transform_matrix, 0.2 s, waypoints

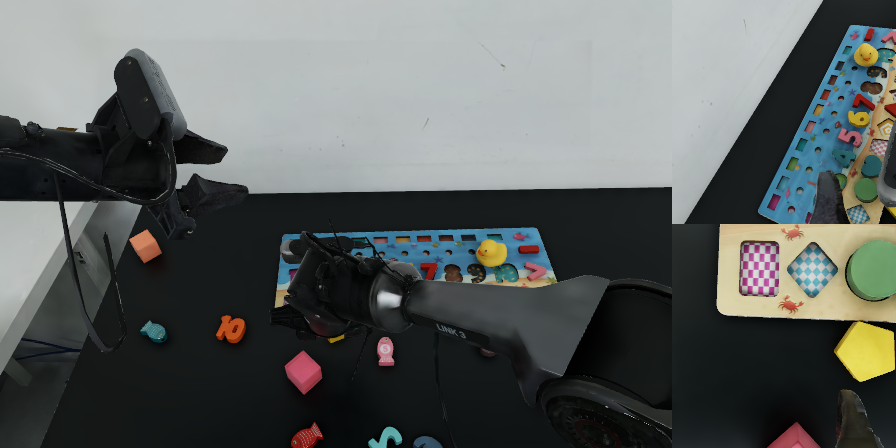R 374 65 68, 34 1 -94, 2 -100 0, 32. L 395 159 327, 48 -69 -55, -88 -41 -25, 49. Camera 26 40 642, 68 2 -73, -3 -100 -5
right matrix: 0.939 0.022 0.344 0.374 0.020 -1.000 0.011 0.065 0.344 -0.004 -0.939 0.068; gripper: 0.032
left matrix: 0.055 -0.876 0.479 0.395 -0.600 -0.412 -0.686 0.159 0.798 -0.249 -0.549 0.327; gripper: 0.049

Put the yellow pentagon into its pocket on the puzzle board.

right matrix: 0.941 0.023 0.339 0.381 0.023 -1.000 0.004 0.065 0.339 0.004 -0.941 0.050; gripper: 0.047
left matrix: 0.057 -0.877 0.477 0.395 -0.600 -0.412 -0.686 0.159 0.798 -0.248 -0.549 0.327
